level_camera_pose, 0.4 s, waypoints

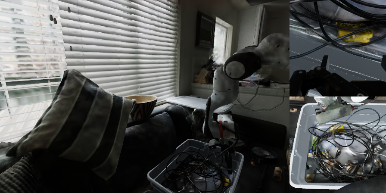R 503 642 747, 4 97 -26, 46 21 86, 87. Camera 415, -1 21 98, 100 3 0
R626661437504597474546521586087

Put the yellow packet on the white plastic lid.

R625665439502598478544519588087
